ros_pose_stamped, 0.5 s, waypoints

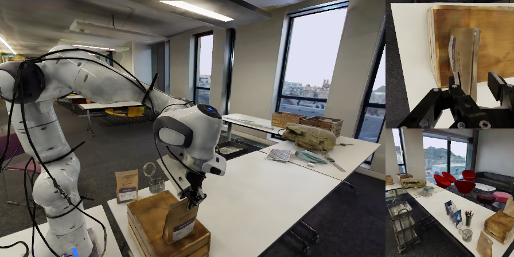R 335 -288 315, 1 28 -96, 2 96 28, 43. Camera 14 -739 717, 58 77 -26, 80 -59 3
pose: {position: {x: 0.3351, y: -0.2876, z: 0.3146}, orientation: {x: 0.009, y: 0.990, z: 0.141, w: 0.001}}
gripper: {position: 0.0429}

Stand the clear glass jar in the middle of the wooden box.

pose: {position: {x: 0.3522, y: -0.2486, z: 0.3633}, orientation: {x: 0.077, y: 0.988, z: 0.132, w: 0.002}}
gripper: {position: 0.0876}
